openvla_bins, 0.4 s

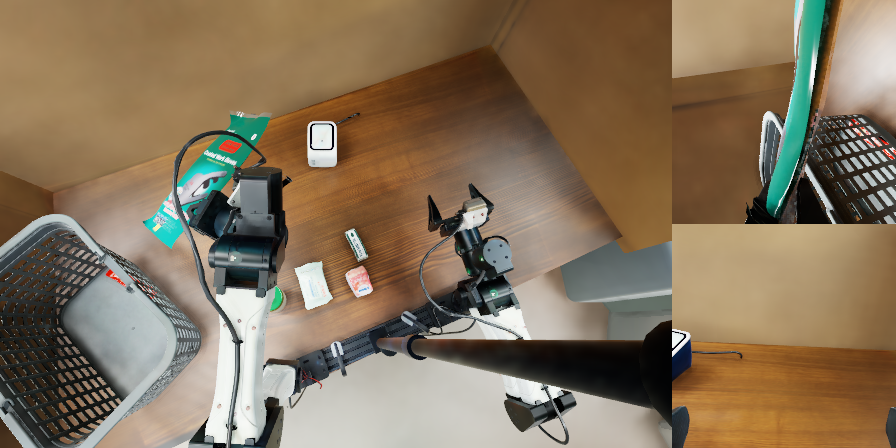R 279 -70 795, -24 -93 29, 96 -26 -4, 101. L -247 -22 579, -81 -24 53, 39 45 80, 10. Camera 936, 0 -32 -95

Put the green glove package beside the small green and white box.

128 128 128 128 128 128 255 184 118 192 120 148 167 0
